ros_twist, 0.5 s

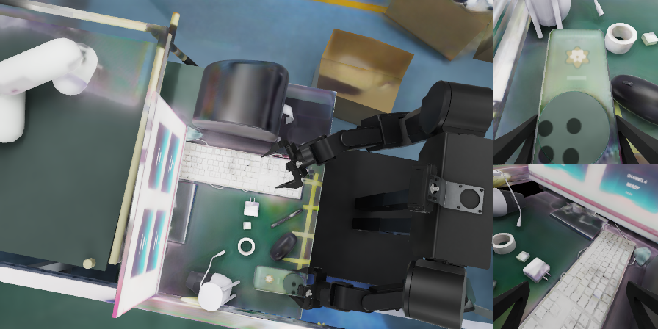R 370 -33 160, 77 47 -43, 58 -80 17, 99. L 234 288 64, 76 3 -65, 3 -100 -2, 75. Camera 424 126 1260, 2 -15 -99, -98 -19 1

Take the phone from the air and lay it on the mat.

right_twist: {linear: {x: 0.006, y: 0.006, z: -0.001}, angular: {x: 0.09, y: 0.11, z: -0.12}}
right_gripper: {position: 0.100}
left_twist: {linear: {x: -0.004, y: 0.016, z: -0.031}, angular: {x: -0.04, y: 0.05, z: 0.07}}
left_gripper: {position: 0.033}
